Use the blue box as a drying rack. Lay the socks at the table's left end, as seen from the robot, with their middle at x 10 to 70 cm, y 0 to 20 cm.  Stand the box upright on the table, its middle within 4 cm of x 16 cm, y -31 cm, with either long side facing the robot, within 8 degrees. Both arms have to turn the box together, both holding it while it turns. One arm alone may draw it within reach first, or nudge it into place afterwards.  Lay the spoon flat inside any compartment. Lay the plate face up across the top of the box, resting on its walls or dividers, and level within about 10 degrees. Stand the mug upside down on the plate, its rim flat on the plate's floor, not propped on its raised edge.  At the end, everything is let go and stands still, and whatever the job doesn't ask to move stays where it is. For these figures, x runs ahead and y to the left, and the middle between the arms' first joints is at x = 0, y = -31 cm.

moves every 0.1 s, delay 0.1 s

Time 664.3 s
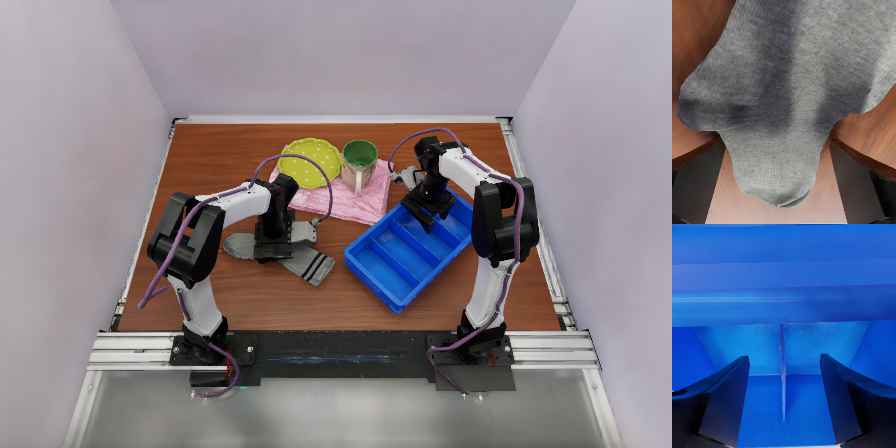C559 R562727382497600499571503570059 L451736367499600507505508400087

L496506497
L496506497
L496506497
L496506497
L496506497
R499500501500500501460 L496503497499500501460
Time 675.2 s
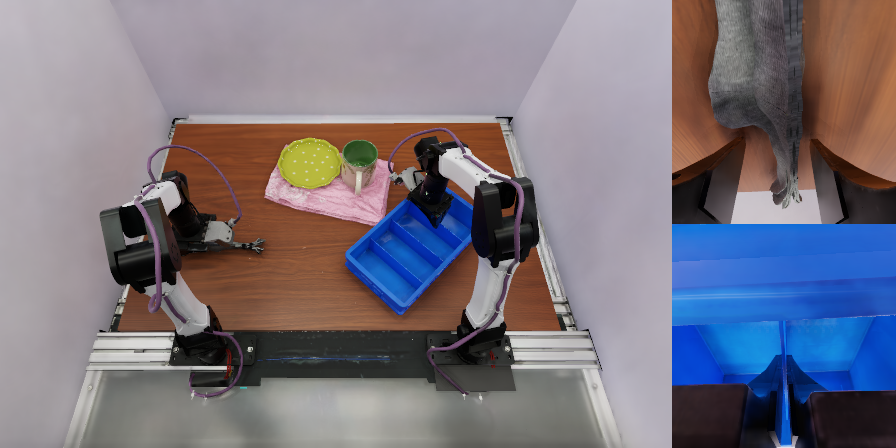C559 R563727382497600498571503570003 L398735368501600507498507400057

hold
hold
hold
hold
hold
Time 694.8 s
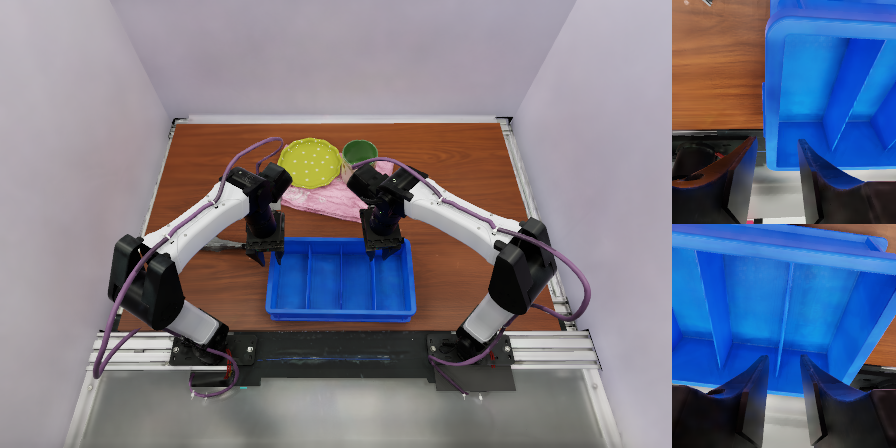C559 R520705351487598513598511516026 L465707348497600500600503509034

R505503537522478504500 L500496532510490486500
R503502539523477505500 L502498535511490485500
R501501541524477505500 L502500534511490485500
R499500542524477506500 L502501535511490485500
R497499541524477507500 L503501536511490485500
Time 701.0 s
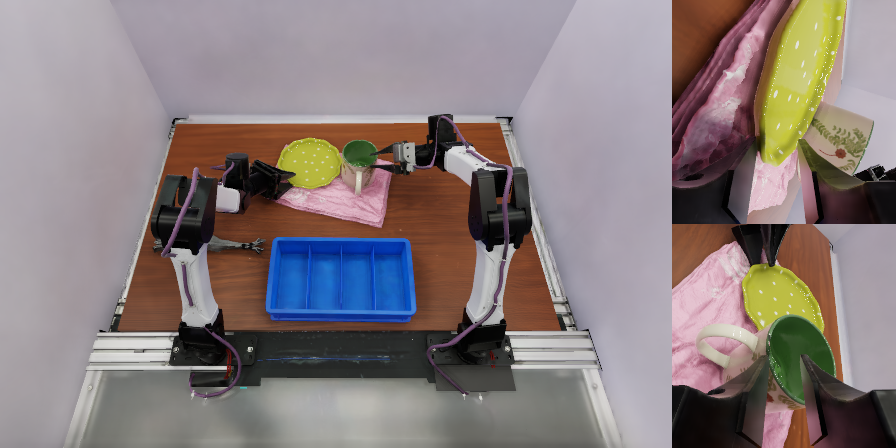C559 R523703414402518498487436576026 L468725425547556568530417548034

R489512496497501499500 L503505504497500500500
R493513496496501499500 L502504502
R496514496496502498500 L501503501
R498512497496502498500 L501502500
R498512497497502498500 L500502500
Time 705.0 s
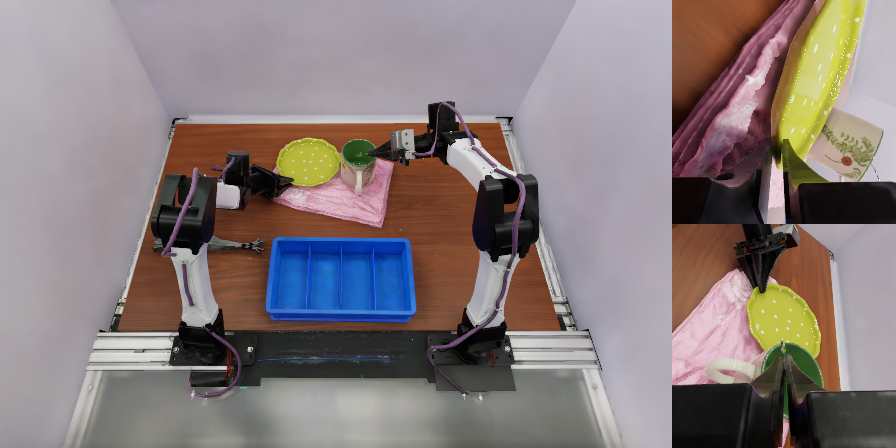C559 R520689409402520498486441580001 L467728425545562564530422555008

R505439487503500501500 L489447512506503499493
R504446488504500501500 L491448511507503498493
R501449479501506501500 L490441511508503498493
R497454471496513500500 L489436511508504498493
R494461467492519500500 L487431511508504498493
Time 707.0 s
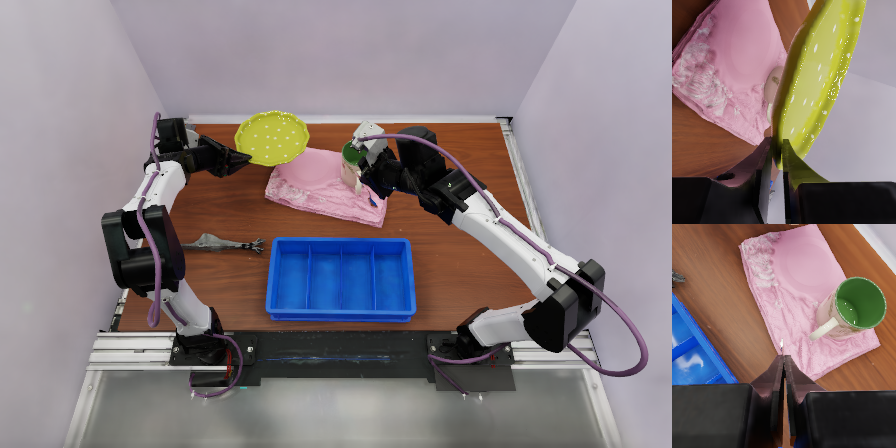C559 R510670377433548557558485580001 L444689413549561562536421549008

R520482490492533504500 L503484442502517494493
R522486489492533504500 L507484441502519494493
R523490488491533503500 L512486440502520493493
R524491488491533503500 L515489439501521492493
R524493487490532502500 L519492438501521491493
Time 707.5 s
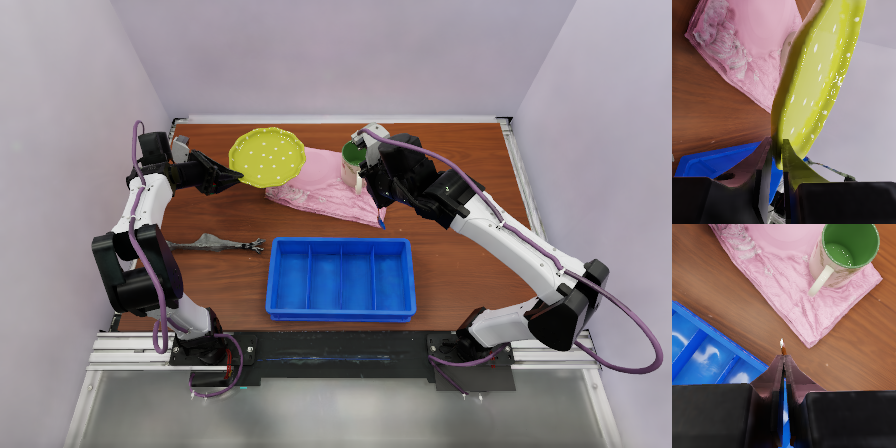C559 R514670372455559567580494559001 L442688397555561557543421543008

R525498487490532502500 L522493438500521490493
R526504485489532501500 L526494440499521489493
R527506483489532500500 L529493441499521488493
R528506481489532500500 L532494443499521487493
R529507480489532500500 L536495443498521487493
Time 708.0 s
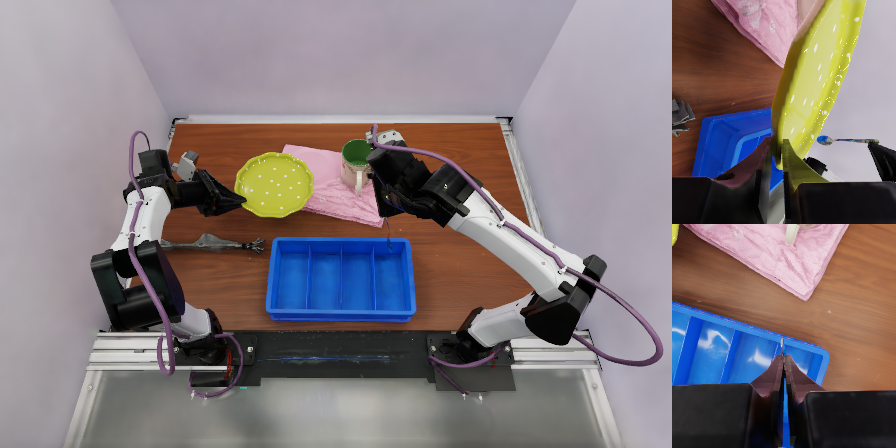C559 R521672366478571566595501531001 L446692381563562547552422534008

R527517483489527500500 L537494444497521486493
R523527486488523499500 L539493445497521485493
R516524493492517500500 L533489454496517485493
R511534496491512499500 L531488455496516484493
R506539499491507500500 L531488456495516484493
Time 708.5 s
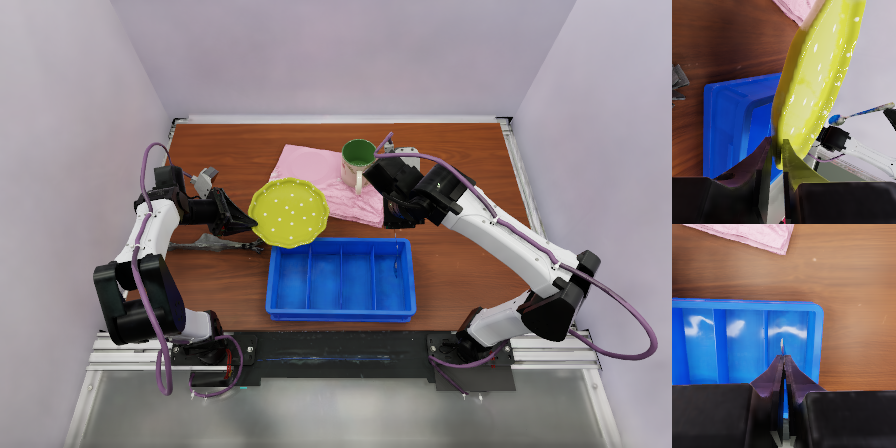C559 R528680361495582557600502506001 L453696368569563535559423523008

R502536501492504501500 L529487458495514484493
R497537503492503502500 L531488454493515484493
R493537506493502504500 L531488453493515484493
R493533506495502504500 L529486457493513484493
R494537505494501504500 L524484464492510483493
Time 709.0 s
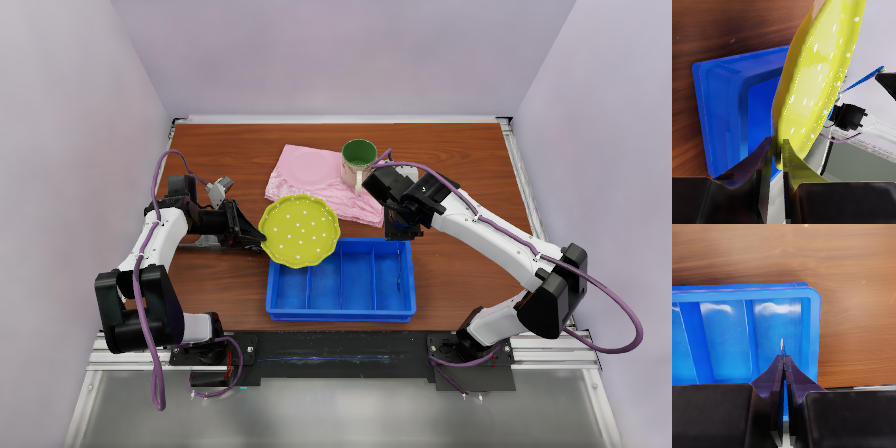C559 R531695359500589545600499502001 L459699359573563527562423513008

R492538505494501504500 L518481472491507484493
R493534506495501504500 L514480478491505484493
R494533507496501504500 L513480479491505484493
R493531509498500504500 L514480479491504484493
R494529511500499504500 L514480479490504484493
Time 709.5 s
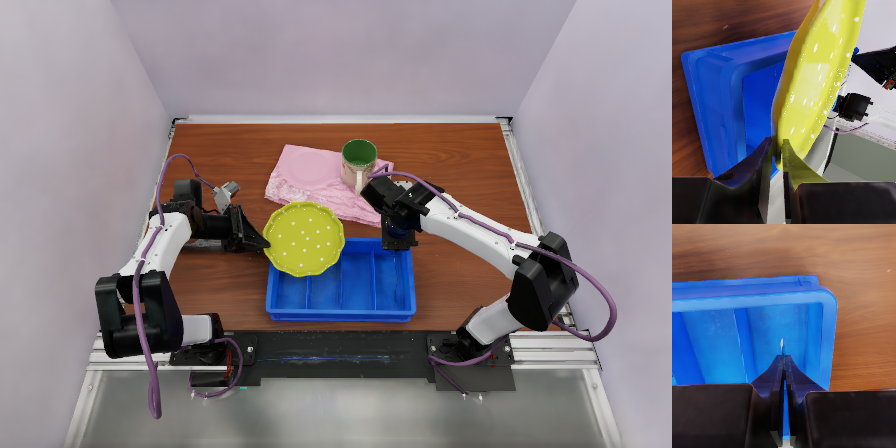C559 R531710358501594535600500499001 L461700356574562525562422510008

R494529512501499503500 L513480480490504484493
R495520512503499502500 L512482481491503486493
R495518511503499502500 L510484484492503488493
R496517511503499502500 L508487488494502490493
R498517511503499502500 L506489491495502492493
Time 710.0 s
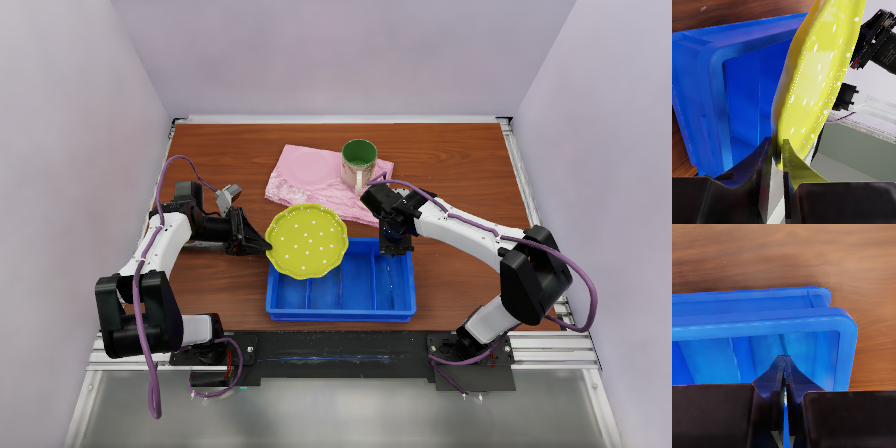C559 R530718359499594533600501499000 L463697353579558520556418513008

R498513510503499501500 L504492495497501494493
R498511510503499501500 L503495497498500496493
R498509509503499501500 L501497500
R499511508
R500512508
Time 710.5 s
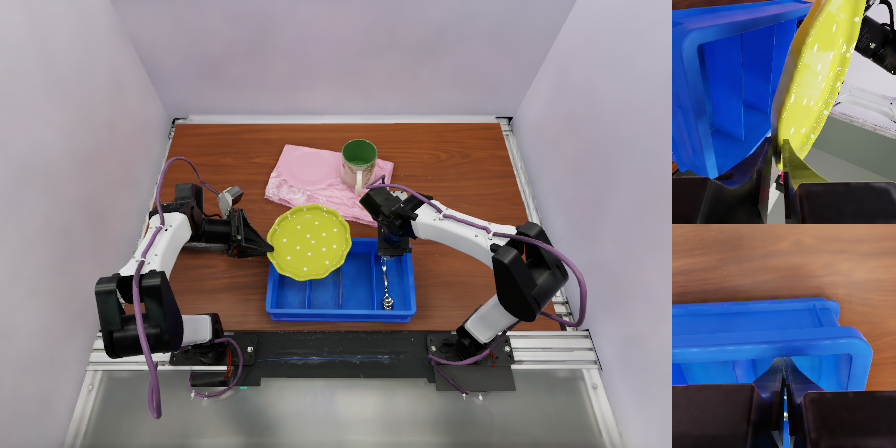C559 R529723361498594533600502499000 L464695351583553517551415515008

R500512508 L499501502
R500511508 L499501501
R500508507
R499505507
R500503507
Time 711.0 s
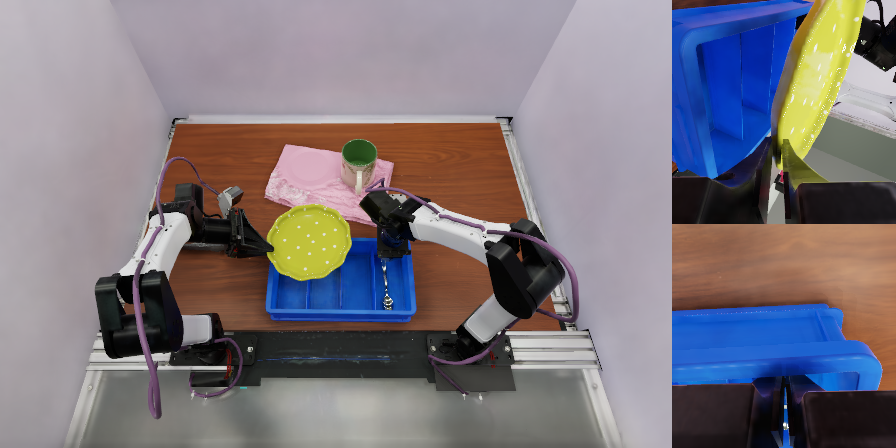C559 R529726361498594533600502499000 L464695351583553517551415515008

R500503507
R500503507
R500503507
R500502507
R500501506
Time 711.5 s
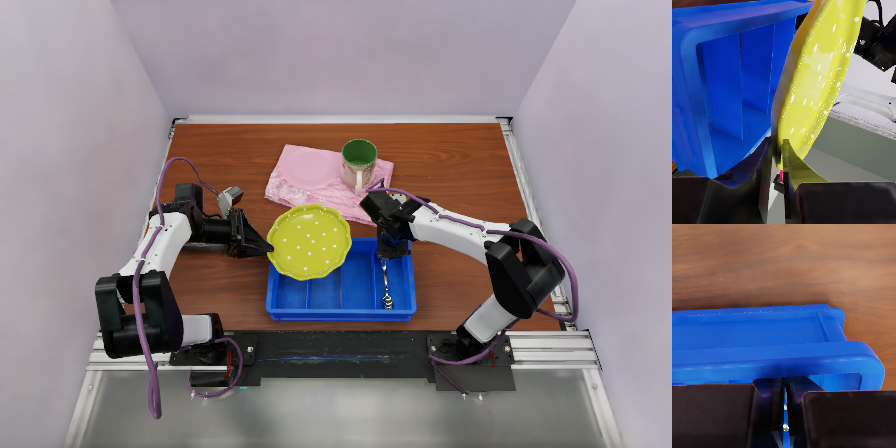C559 R529726361498594534600503500000 L465695351583553517551415516008

R500501504
R501500502
hold
R502500500
R502500500
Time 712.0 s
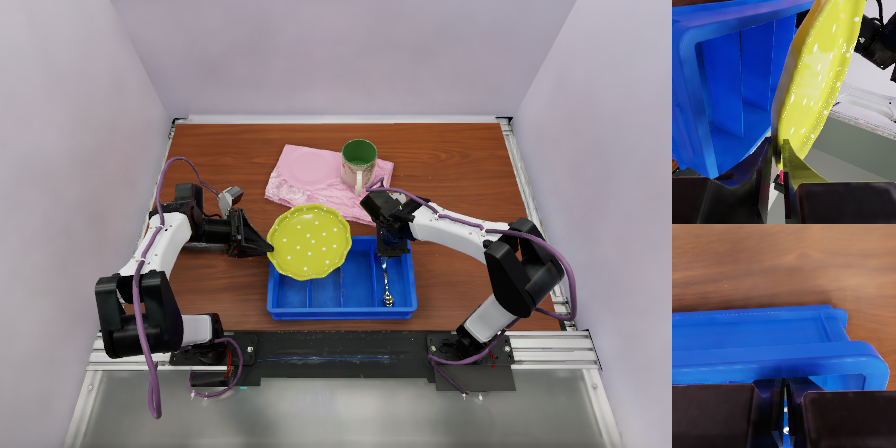C559 R529727363497594535600503500000 L464695351583553517551415515008

R502500500
R502500500
hold
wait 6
R501484498500500500524
R501469496500500500524
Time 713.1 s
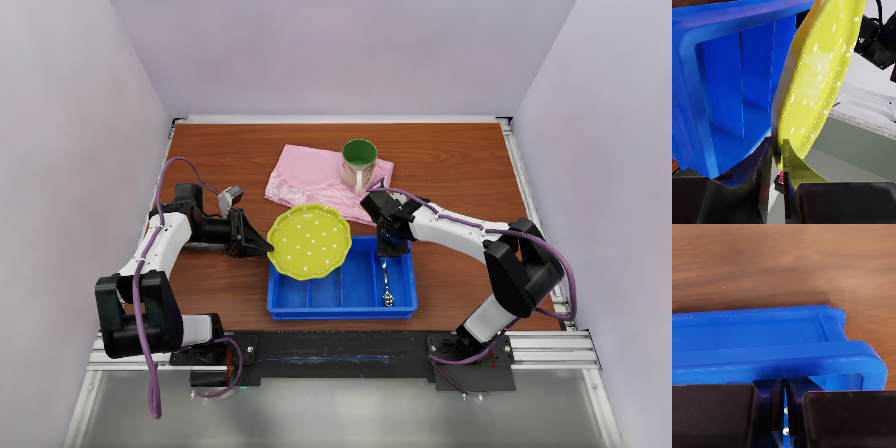C559 R529727363498594535600503500001 L464695351583553517551415515008

R500457494500500500521
R496444502502499502500
R495439507504499503500
R497446507503499502500
R498460516504498501500 L508504497500500501493
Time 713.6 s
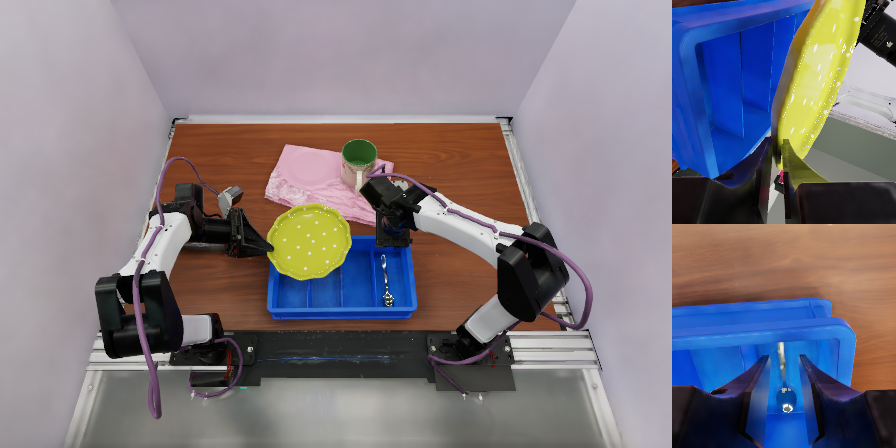C559 R528714365498593538600502500024 L464695351583553517551415515008

R499472526505496501500 L515507494500500502493
R499479535506495501500 L521508492
R496484542507494501500 L524508493500499503493
R491486547509493501500 L523508498500497504493
R487484549511493503500 L522508501501496504493
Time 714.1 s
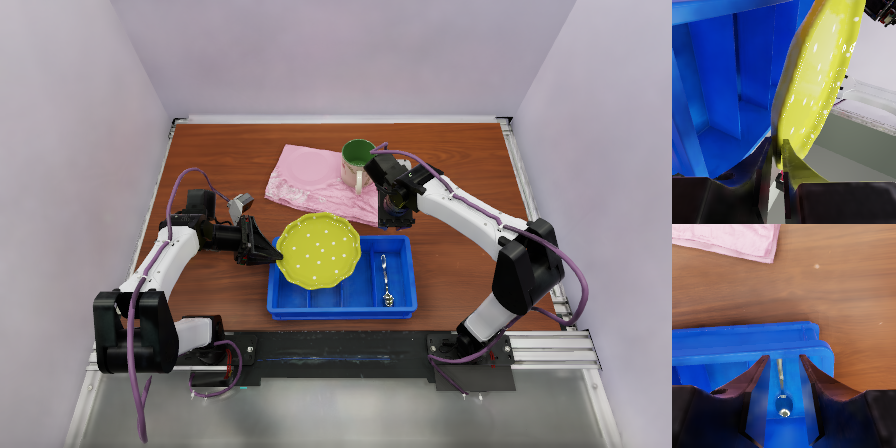C559 R530707375499591543600501501024 L471697346583554514552416515008

R485482552512493504500 L522509503501495504493
R485481554513493504500 L523508504502495504493
R485481554513493504500 L523507506503494504493
R485481555513492504500 L523506507504494503493
R485480555513492504500 L524506509505494503493
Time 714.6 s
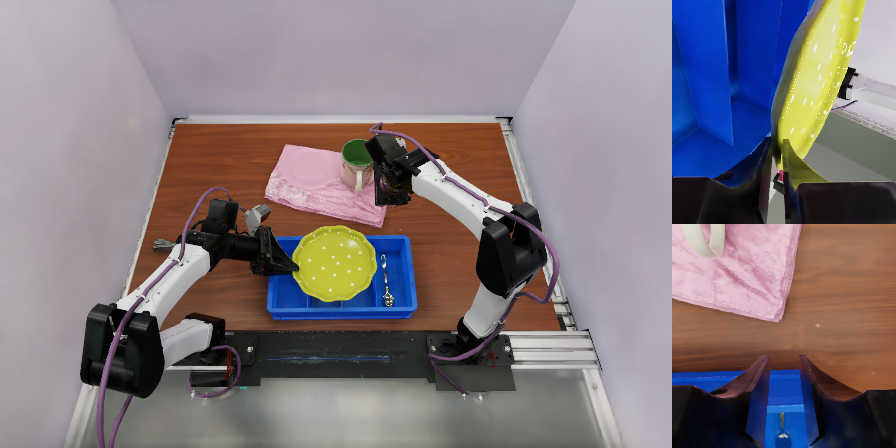C559 R528705392497586551600501506024 L480701341581558511556419518008

R485479555514492504500 L524505511506493503493
R483478555514492505500 L525504512507493503493
R483478554514492505500 L525503513508493502493
R483478552513492505500 L524501515509493501493
R484480541511493505500 L519498518510493500493
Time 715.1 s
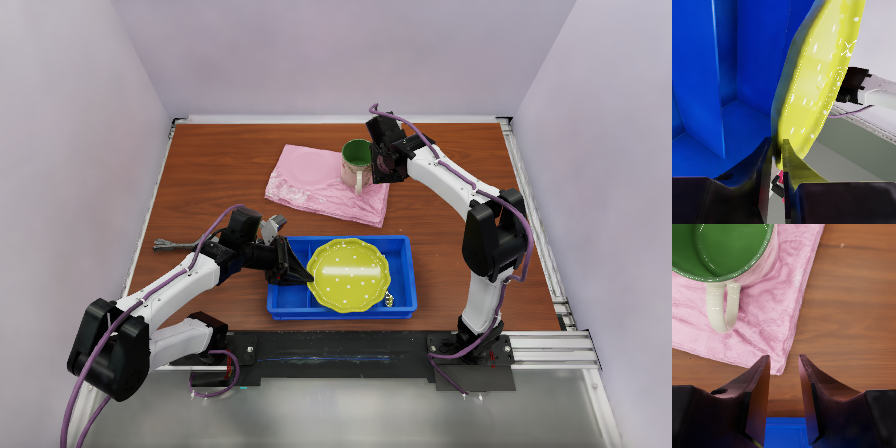C559 R526703409494580560599499510024 L488706336578563508560423521008

R484480535510493505500 L514495521511492499493
R483480530509493506500 L509494523511493499493
R483480530509493506500 L507494523510494499493
R483481527508494506500 L506493522510495498493
R484483524507494506500 L507493521511495498493
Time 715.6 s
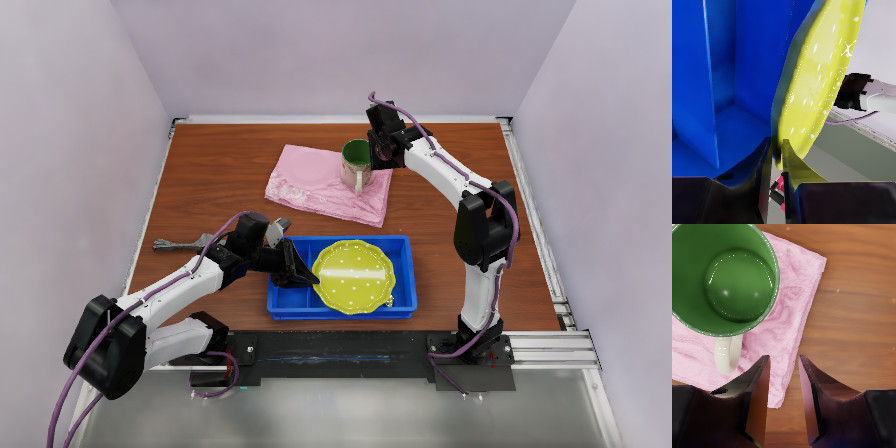C559 R526702420493575565599498513024 L491707336576564510561424523008

R484483521507494506500 L507493521511496498493
R484482519507494506500 L506493519510496498493
R484482518507494506500 L506493515508498498493
R483482519507494507500 L505492511507499497493
R484482518506494507500 L505492508506500497493
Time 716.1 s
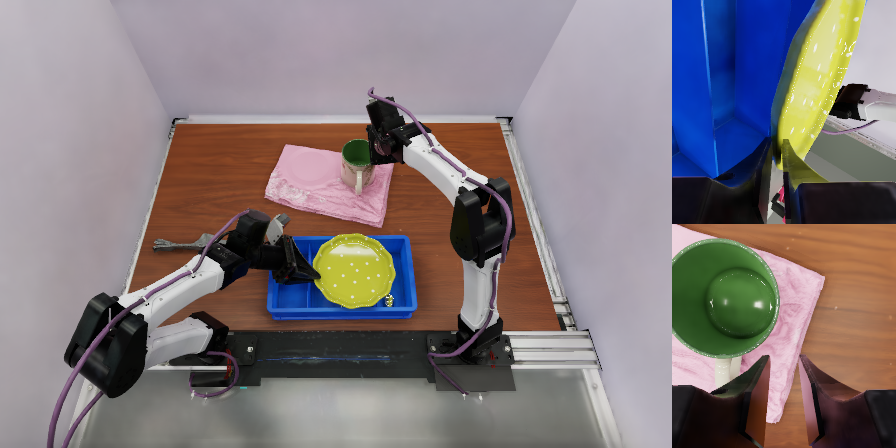C559 R525701424493573568599497514024 L491707339575564516560423521008

R484483516505494507500 L504493505504500498493
R485483512505494506500 L502495503
R485484509505494506500 L501497501
R485484508504495506500 L500497501
R484484508504495506500 L500497501
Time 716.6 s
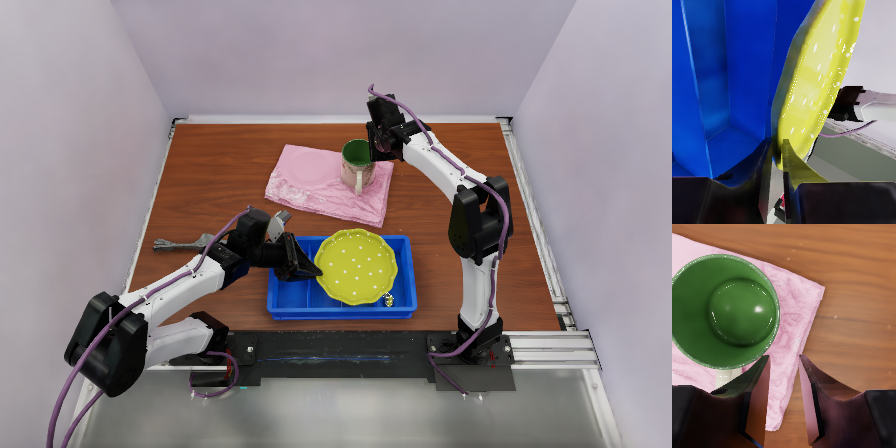C559 R525701426492572569599497514024 L492706341576562518559422518008

R485485507504495506500 L500497501
R487486506504495506500 L500497501
R491492504502497504500 L500497501
R494494502501498502500 L500497501
R497495501 L500498500
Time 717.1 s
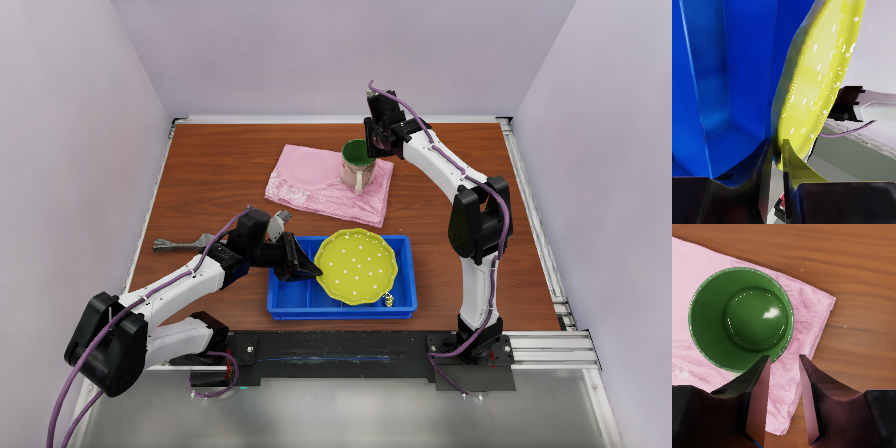C559 R522698428486570570598502518024 L492706341576562519559421518008

hold
R502503499
R502503499
R502503499
R501503499
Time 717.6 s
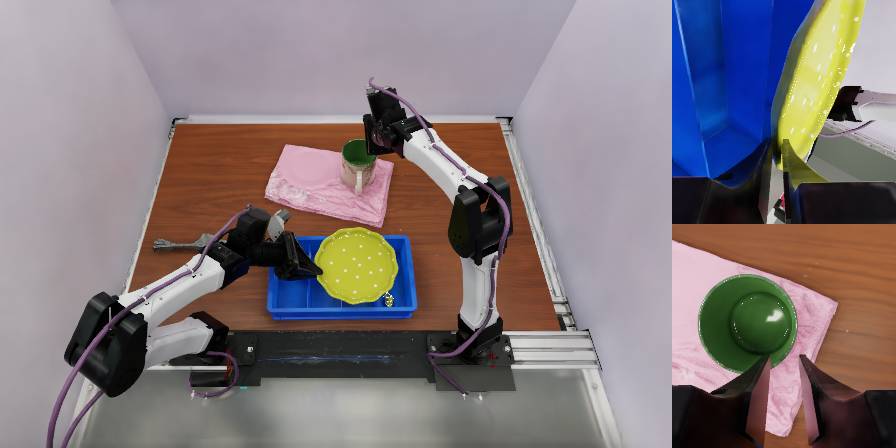C559 R521696428484569571598503519024 L492705341577562519559421518008

R501503499
R501503499
R502503499
R502502499
R502501499
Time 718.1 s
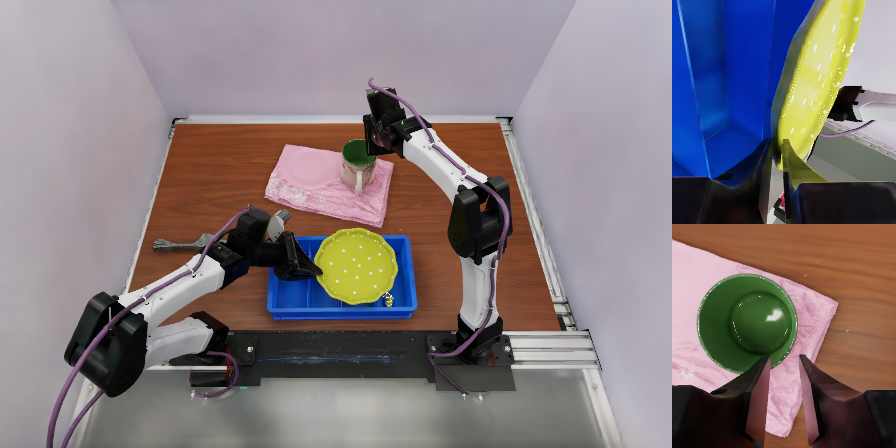C559 R521697428484569571598503519024 L492705341576562518559422518008

R501501499
R504512508495500499516 L501503498
R506523517490500498516 L502506497
R506531522488500498512 L503509496
R507536517487500498500 L503511495
R505529504489499499500 L502512496
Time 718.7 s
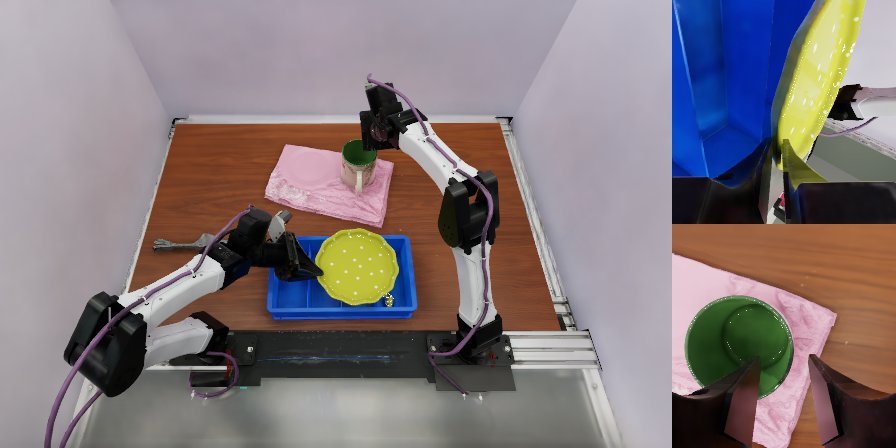C559 R522702436487573567598502517040 L493705340576562518559421518008

R500520498493498500500 L500514497
R497512498497498501500 L500513498
R495509501499497502500 L500512498
R495509501 L500511498
R495512502 L500511498
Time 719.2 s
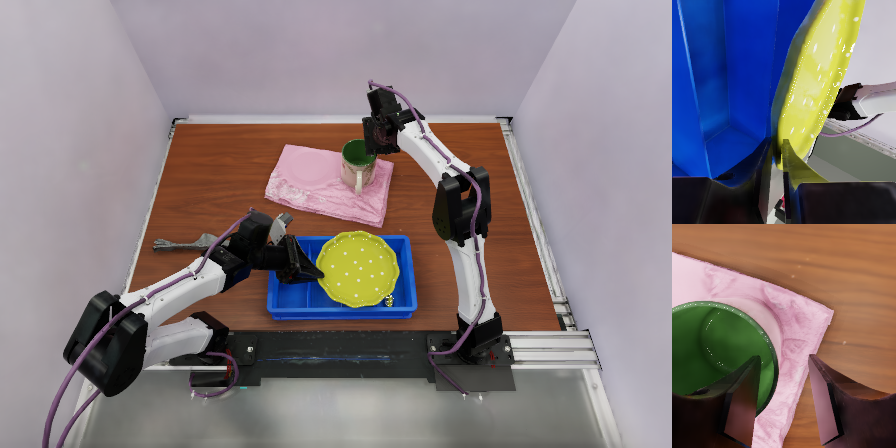C559 R524710437489578561599501516040 L493707340577562518559421518008

R495513502 L500512499
R495514503 L500512499
R496515502 L500513498
R496517502 L500514498
R497517501 L500514498
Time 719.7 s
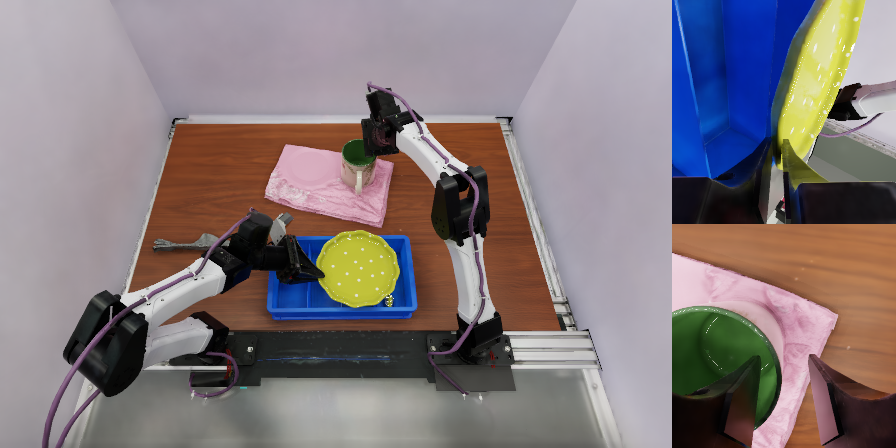C559 R524712437488578561598502517040 L494707340577561519558421517008

R496514501 L499514498
R497511500 L499513498
R496508500 L499513498
R497507500 L499511498
R497508499 L500507499
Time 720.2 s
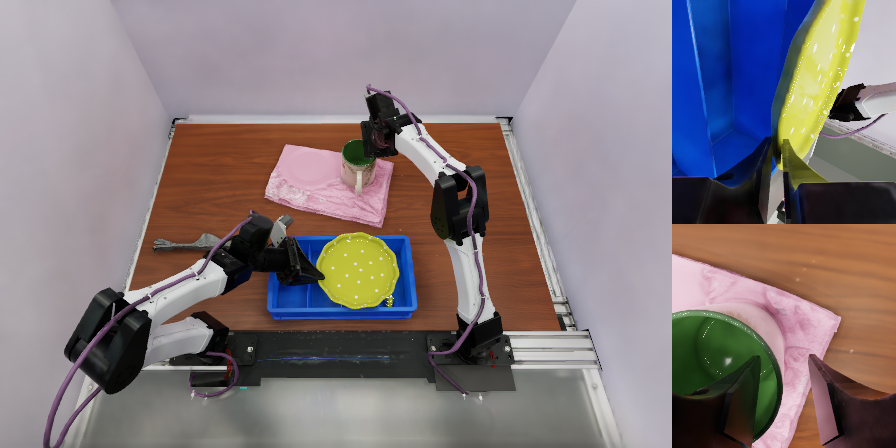C559 R524714438488578561598502517040 L494709339577561519559421518008

R497508499 L499504500
R497507499 L499503500
R498503500 L498503500
R498501501 L498503500
L498503500
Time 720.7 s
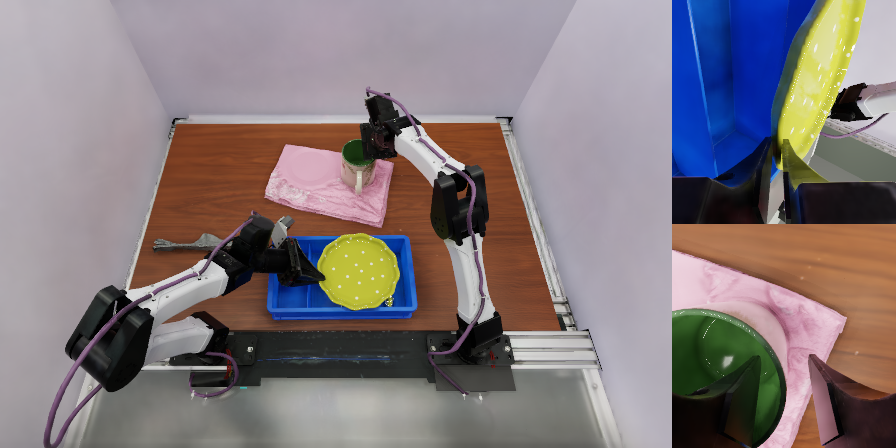C559 R523716438486578560598503519040 L494710339577561519558421517008

L498503500
L499503500
L499503499
L499503499
L498502500
L498502499
L499502499
L499502498
R501500499500501499461 L499502499499500501519
R501500499500501499461 L498502500499499501519
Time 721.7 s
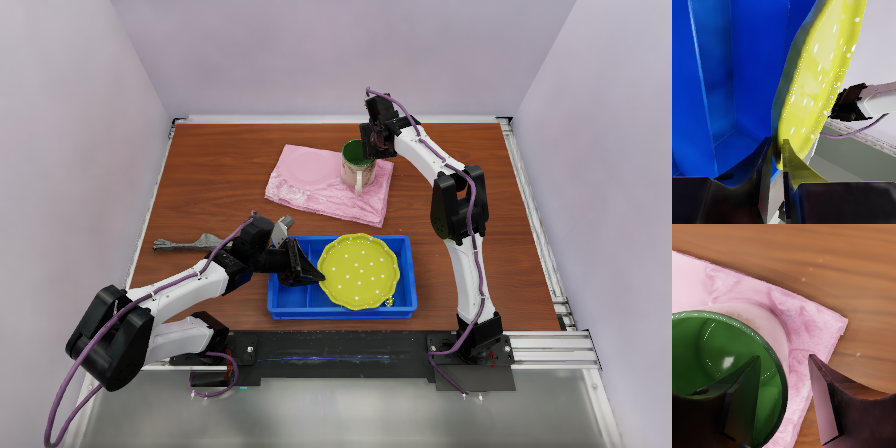C559 R523716438486578561598503519033 L494710339577561519558421517008

R501500499500501500474 L499502499499500500517
R501500499499501500494 L498503498
R501500499499501500493 L498503498
R501500499499501500493 L498503497
L498503497
L498503498
L499503498
L494502497
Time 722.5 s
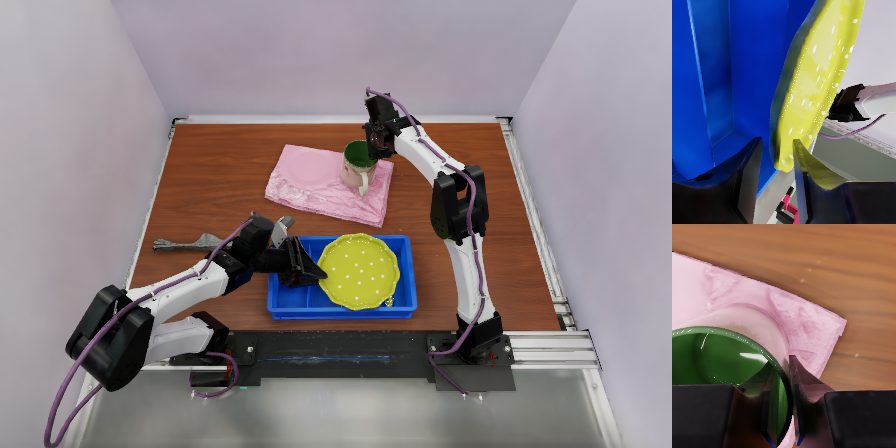C559 R523716438486578561598503519008 L494710339578560519558420518026

L490500496
R500485496 L487499496
R500470494 L486496494
R500467494 L490496494
R496455493505502507493 L489496493
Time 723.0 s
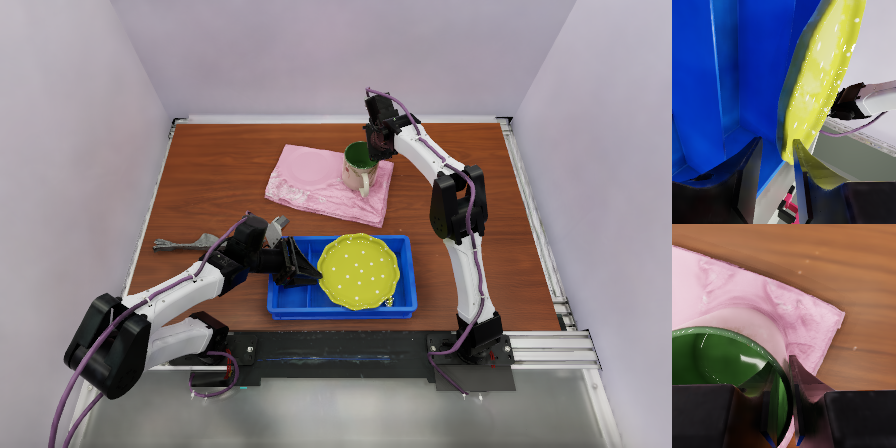C559 R524716436488581557598501518008 L491709339577560519558420518026

R489443493511503515493 L487494492
R484439490515505523493 L483483492
R481435486518505528493 L482471492
R476431490521506533493 L483460495500501500500
R474430505523504529493 L490465497
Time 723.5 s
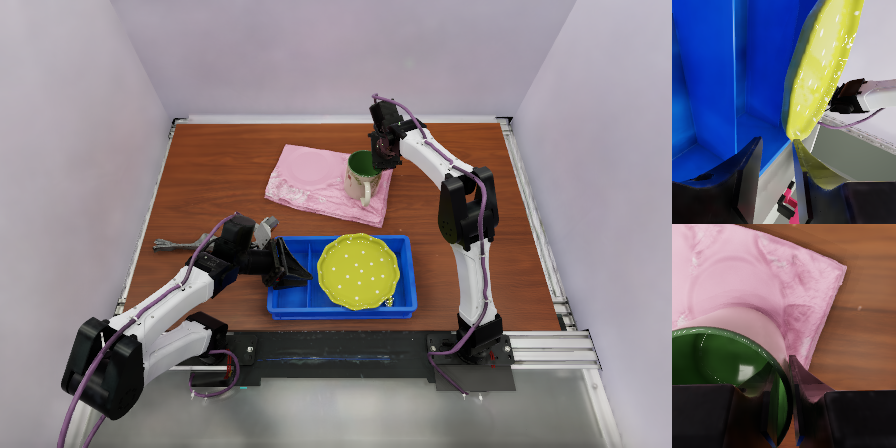C559 R526716426487584553599509511008 L485706338577561520558421519026

R474431518524502524493 L495478496
R476433526523500519493 L498492493497503500500
R476434517524501523493 L494483496498502499500
R476434506524503529493 L492470507501500495500
R473431498526504534493 L491459517503499491500
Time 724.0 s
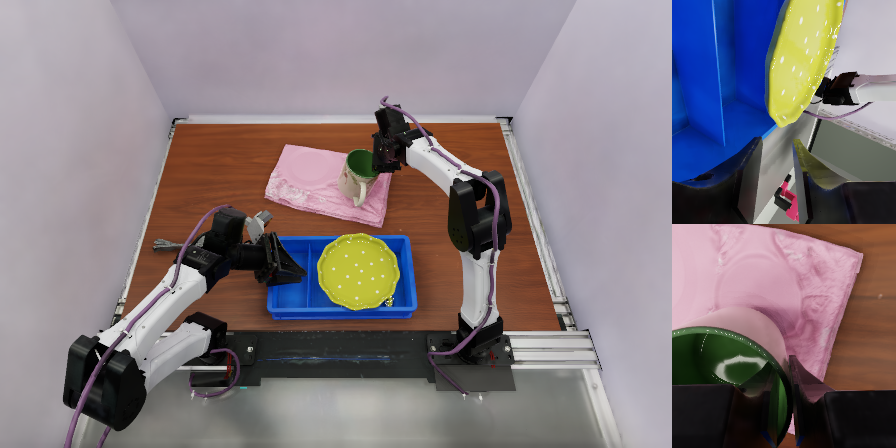C559 R523714424480579558598522505008 L482699337577561519558421519026

R473425506526502530493 L496465514503500492500
R472420519527501526493 L500478505501502494500
R474419528526499521493 L502488498500504497500
R477426526524498518493 L502491497500503498500
R481431520521497516493 L502492499
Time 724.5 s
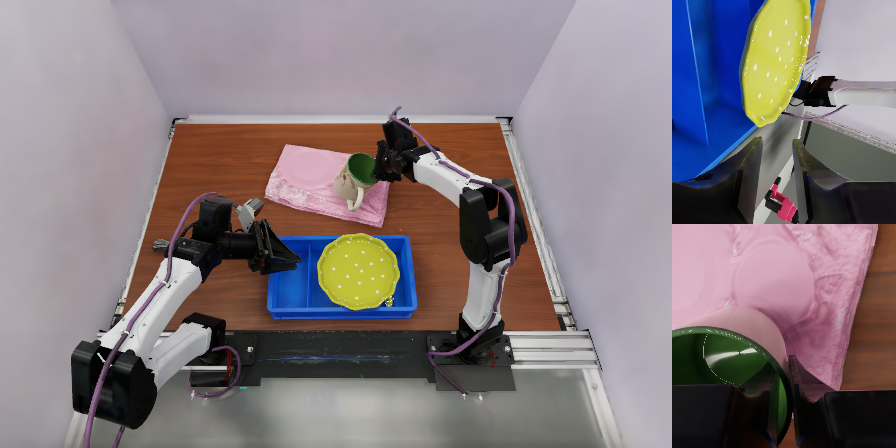C559 R522712420473573563594535500008 L480692341580555522552417518026

R481432519521497515493 L501491500
R479431513523500521493 L501485511502500495500
R478434506525503526493 L500480522503499490500
R480443499523505530493 L500478531504498487500
R479455495521506530493 L500475536506497485500
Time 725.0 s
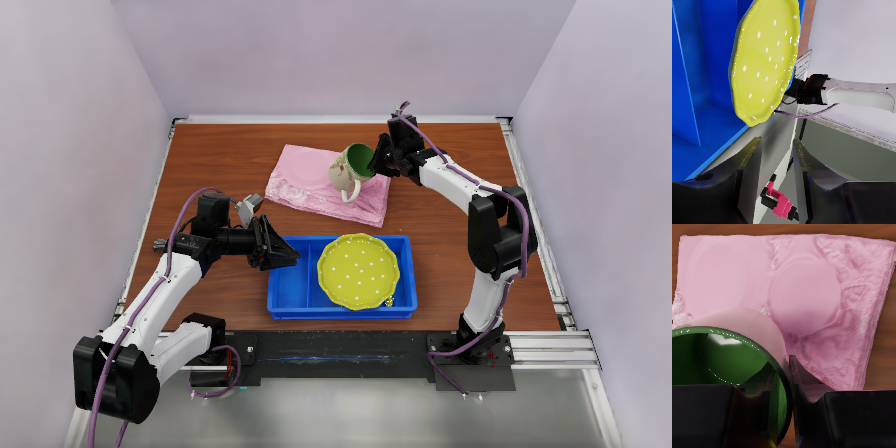C559 R520701419464561571588548503008 L479689344583552522548414518026

R477460495520506531493 L502471537508498483500
R476459495520507532493 L502467538509498482500
R475453495522507533493 L502467538509498482500
R476445497524508534493 L502466538509497482500
R477439498526508535493 L501466538509497482500
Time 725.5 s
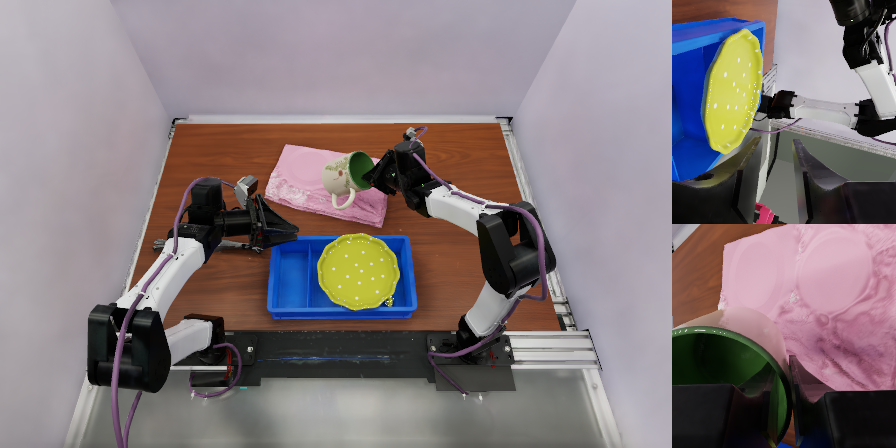C559 R517701410457546577572570499008 L479683357590535527532407517026

R480437498526510536493 L501466538509497482500
R483437498526511535493 L500468536509497483500
R487438499525511533493 L499471532508497484500
R491439502523511529493 L499474524508497487500
R493438502523511529493 L499479514507497491500
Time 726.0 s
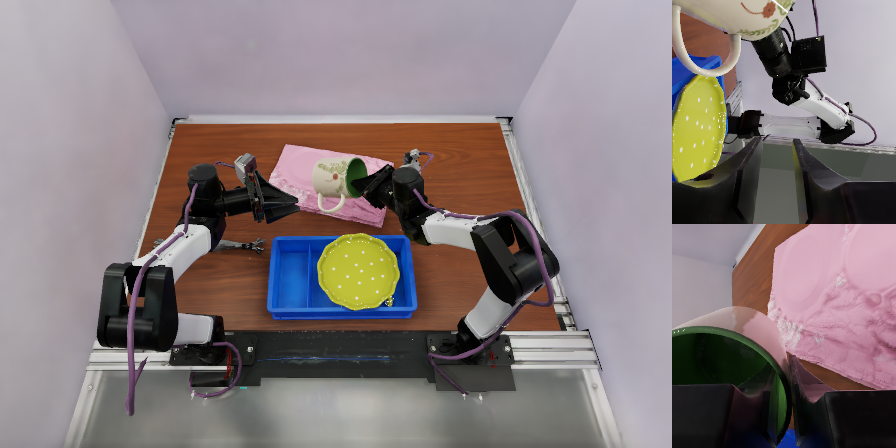C559 R511697403452526584550587502008 L478675371594516531513402512026

R495440501522511529493 L499483506505498494500
R497445499521511528493 L499488503504498497500
R499452500518509523493 L499493502502498498500
R501457502517509521493 L499496503501497499500
R503462502515509519493 L498496503501497499500
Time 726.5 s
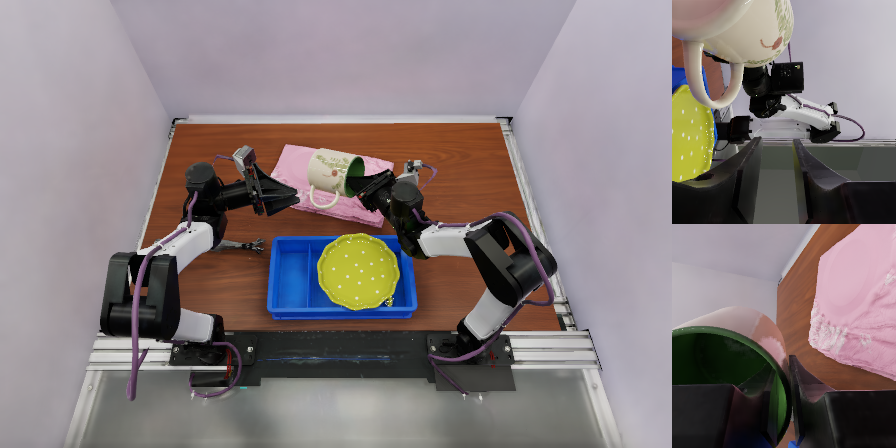C559 R508689400454507588532594509008 L478671373594509532507401508026

R503467500514510519493 L498497503501497499500
R502471498513509519493 L499498503501497499500
R501471497514509519493 L499500502
R504470499513508517493
R506470501512508515493 L500503500
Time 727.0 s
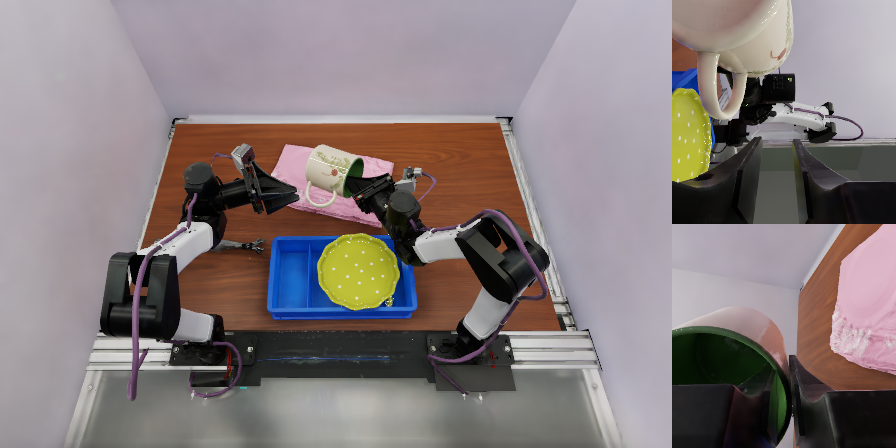C559 R507687398457498590522597512008 L478669373594508533506400506026

R508469503512507513493 L500504500
R508471503511507512493 L500503499
R507473503510506511493
R507477502509506510493
R506478502509505509493
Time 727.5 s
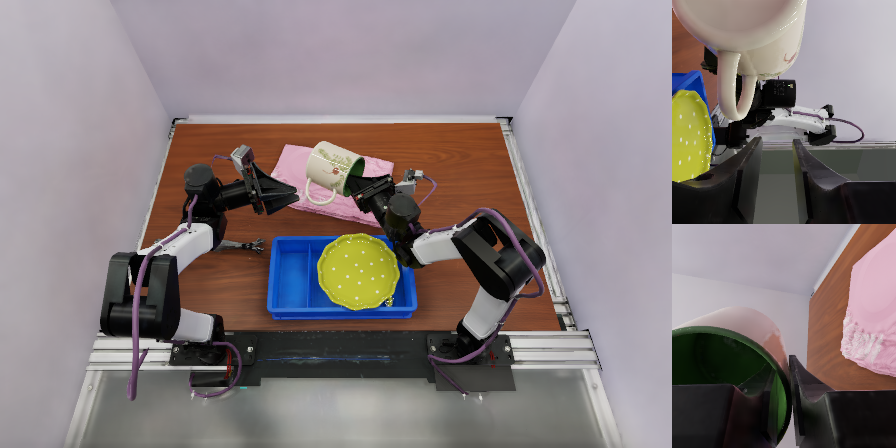C559 R508685398460494591517597514008 L478670373594508534506400507026

R505478501509504508493
R504477500509502507493
R503477499508501506493
R501479498507500505493
R500485498505499504493
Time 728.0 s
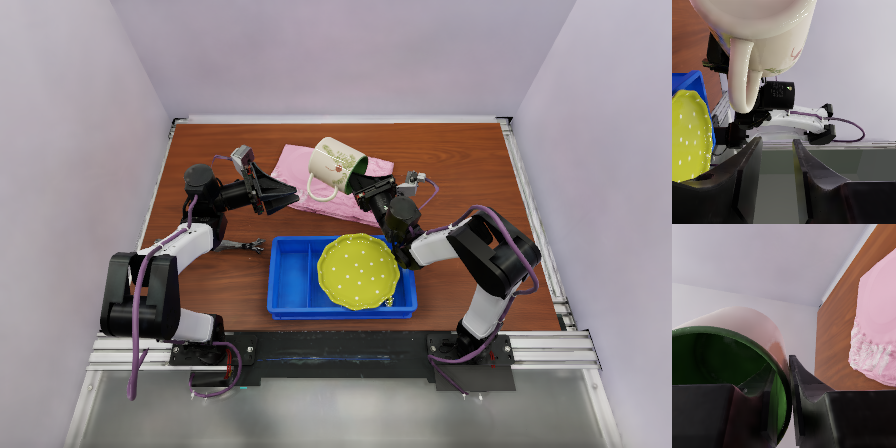C559 R509683399464488593514598518008 L478670373594508534506400507026

R500490498503499502493
R499495499
hold
hold
hold
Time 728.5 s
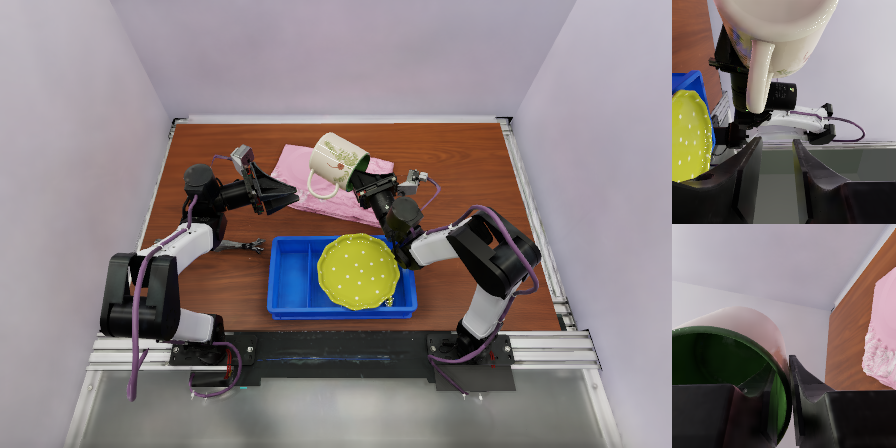C559 R510679399465483592510597521008 L478670373594508534506400506026

L507505507505503499522
L514509513511506497522
L522512518515507496516
L528510520516508495500
L530495515517506496500
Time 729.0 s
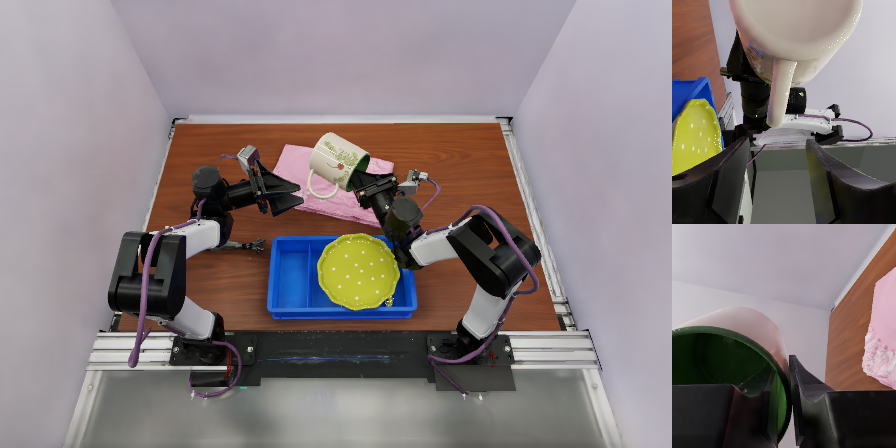C559 R510679399465484592510597521008 L481676377595506531505400503047

L527483513517503496500
L524481510513501497500
L516487510508499498500
R500498500 L515494511505499498500
R500496500 L513497512503498499500
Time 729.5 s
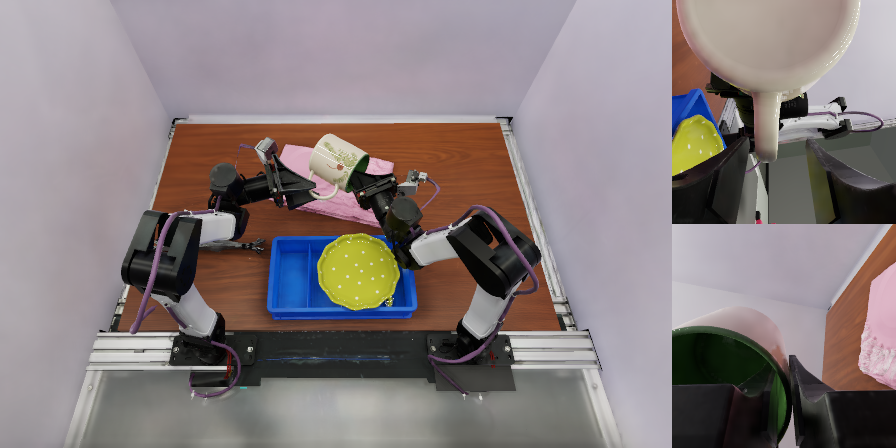C559 R509680399465485592511597520008 L489674378597499526502400491047

R500496500 L515498512503499499500
R501496500 L515496511503499499500
R501496500 L515497511503499500500
R501497500 L514498511
R501498500 L513499510
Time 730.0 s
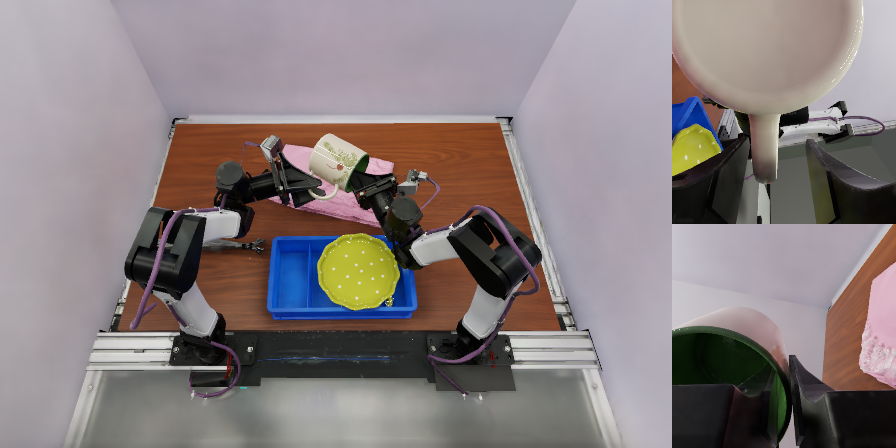C559 R509680399464485592511597520008 L492673379596498526501401490047

L510500510
L508502509
L507502509
L506502508
L506501508
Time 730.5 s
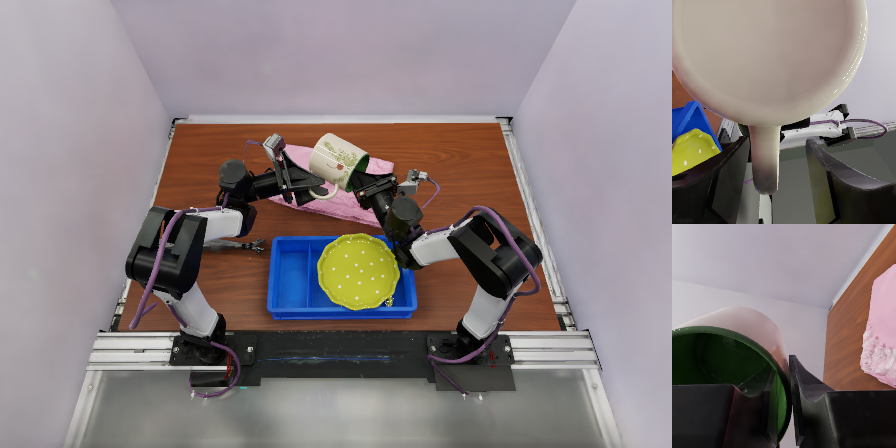C559 R509680398464485592511597520008 L493673380596499527502401489047

L506501507
L506501506
L503500503
L501499502
hold
